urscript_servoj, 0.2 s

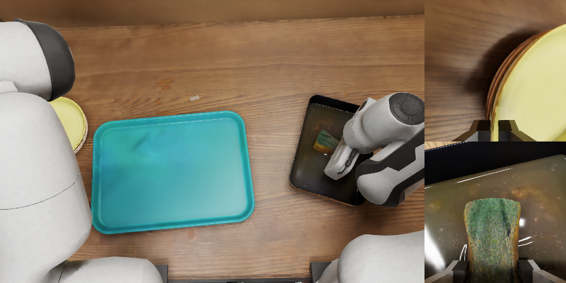R joints -25 25 4 -159 -56 189 22, 340 -269 26, 9 13 -99, 84 -54 0, 41. L joints 5 45 39 -113 -44 116 110, 390 578 45, -15 -40 -91, 17 -91 37, 7. Camera 29 37 905, 36 2 -93, -1 -100 -3
servoj([-0.4428, 0.4341, 0.0664, -2.7695, -0.9700, 3.2975, 0.3782]) # right
rq_move(123) # right
servoj([0.0829, 0.7916, 0.6868, -1.9729, -0.7709, 2.0301, 1.9149]) # left
rq_move(233) # left

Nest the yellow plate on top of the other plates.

rq_move(31) # right
servoj([0.0764, 0.7894, 0.6943, -1.9754, -0.7639, 2.0236, 1.9089]) # left
rq_move(157) # left
